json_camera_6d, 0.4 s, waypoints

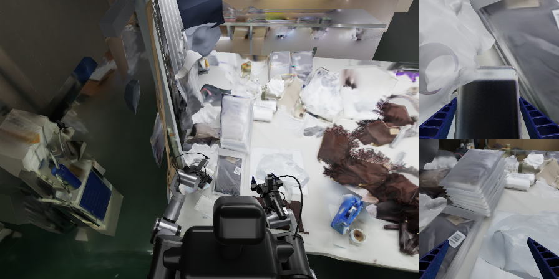R 295 200 1273, -14 -63 76, 99 -16 5, 103. L -26 216 1416, 35 2 94, 84 44 -33, 81. Camera 1356, -3 -57 -82
{"right": {"position": [0.295, 0.200, 1.273], "rotation": [-0.091, -0.757, -0.647, 0.987, -0.156, 0.045], "gripper": 0.103}, "left": {"position": [-0.026, 0.216, 1.416], "rotation": [0.418, -0.898, -0.137, 0.837, 0.439, -0.325], "gripper": 0.081}}

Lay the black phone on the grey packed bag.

{"right": {"position": [0.295, 0.200, 1.273], "rotation": [-0.091, -0.757, -0.647, 0.987, -0.156, 0.045], "gripper": 0.103}, "left": {"position": [0.082, 0.198, 1.421], "rotation": [0.334, -0.936, -0.113, 0.895, 0.353, -0.273], "gripper": 0.069}}
